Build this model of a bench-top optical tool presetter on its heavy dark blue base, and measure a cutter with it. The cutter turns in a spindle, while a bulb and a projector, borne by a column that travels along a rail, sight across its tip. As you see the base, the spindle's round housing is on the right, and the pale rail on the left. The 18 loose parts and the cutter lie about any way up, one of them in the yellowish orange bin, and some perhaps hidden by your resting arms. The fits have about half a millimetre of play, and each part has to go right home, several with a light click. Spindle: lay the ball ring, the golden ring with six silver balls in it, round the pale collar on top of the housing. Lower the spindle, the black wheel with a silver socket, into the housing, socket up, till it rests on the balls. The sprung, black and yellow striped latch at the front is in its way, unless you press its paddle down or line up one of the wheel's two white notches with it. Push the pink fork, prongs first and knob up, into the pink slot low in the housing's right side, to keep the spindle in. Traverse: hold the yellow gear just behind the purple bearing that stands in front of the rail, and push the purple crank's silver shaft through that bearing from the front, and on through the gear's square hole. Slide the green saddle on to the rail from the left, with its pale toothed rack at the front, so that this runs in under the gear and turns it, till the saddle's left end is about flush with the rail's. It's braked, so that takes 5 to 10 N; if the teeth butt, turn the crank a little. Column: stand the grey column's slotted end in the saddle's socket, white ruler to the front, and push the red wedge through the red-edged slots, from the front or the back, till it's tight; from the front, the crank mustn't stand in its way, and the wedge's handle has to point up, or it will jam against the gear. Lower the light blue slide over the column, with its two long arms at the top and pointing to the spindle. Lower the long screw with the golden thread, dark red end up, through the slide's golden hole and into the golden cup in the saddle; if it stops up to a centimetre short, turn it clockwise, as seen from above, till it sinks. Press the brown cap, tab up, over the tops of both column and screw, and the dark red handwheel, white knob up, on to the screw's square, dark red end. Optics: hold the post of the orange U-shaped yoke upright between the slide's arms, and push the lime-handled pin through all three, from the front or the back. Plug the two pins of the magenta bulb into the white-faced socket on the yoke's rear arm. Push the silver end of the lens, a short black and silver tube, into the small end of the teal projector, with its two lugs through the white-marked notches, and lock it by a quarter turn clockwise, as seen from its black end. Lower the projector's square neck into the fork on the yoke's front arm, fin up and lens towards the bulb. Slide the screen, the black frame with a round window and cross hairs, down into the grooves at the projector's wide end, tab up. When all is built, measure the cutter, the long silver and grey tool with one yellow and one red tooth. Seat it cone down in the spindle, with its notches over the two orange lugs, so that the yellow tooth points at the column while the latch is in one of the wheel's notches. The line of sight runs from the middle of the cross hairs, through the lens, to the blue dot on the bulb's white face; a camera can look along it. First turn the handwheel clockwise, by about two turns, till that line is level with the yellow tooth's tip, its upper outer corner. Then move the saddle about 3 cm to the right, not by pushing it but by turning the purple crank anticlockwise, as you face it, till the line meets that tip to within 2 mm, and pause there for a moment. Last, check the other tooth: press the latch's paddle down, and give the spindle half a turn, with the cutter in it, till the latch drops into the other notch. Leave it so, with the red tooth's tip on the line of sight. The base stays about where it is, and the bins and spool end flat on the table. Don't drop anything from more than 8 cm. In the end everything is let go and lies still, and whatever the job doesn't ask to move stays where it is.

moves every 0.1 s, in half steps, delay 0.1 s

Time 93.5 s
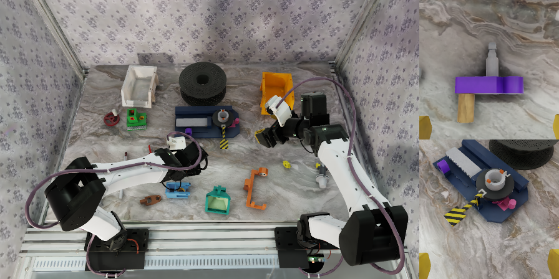C560 R542691374439557555565498576079 L468723352496590543599497515080

R582520498507552497500
R578512506510548493500
R574510513510546493500
R575516514507544492500
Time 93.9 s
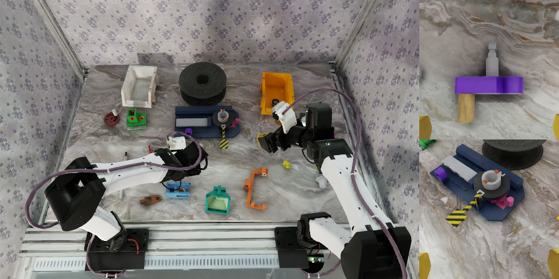C560 R545691370440552561572501570079 L468723352496590543599497515080

R576518512507544492500
R576518512507544492500
R573518511509544491500
R572516513508542490500
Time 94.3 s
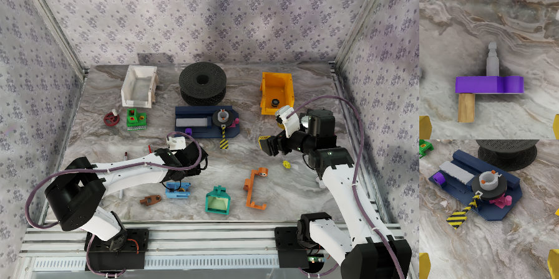C560 R546692367442549565576504565079 L468723352496590543599497515080

R568516519508540488500
R566514525505538487500
R567516527504536485500
R566516525504534485500
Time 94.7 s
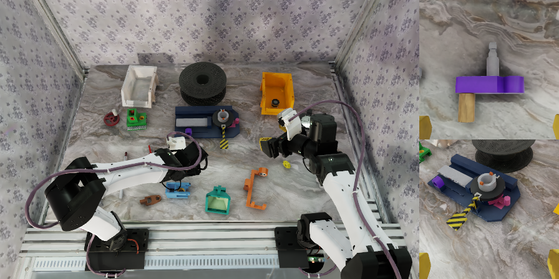C560 R547692366442547567577505563079 L468723352496590543599497515080

R566518525505534482500
R558516522503530483500
R543510518504524485500
R533506516503518488500
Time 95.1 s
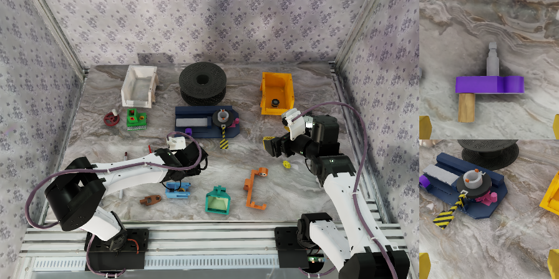C560 R552693368450549572582502557079 L468723352496590543599497515080

R525506511502514490500
R519504507501510493500
R512504503500506496500
R505502502
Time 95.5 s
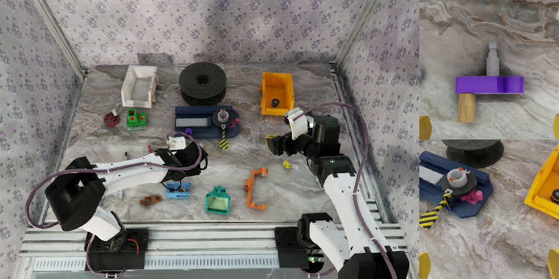C560 R556694369456550575586498551079 L468723352496590543599497515080

hold
hold
hold
hold
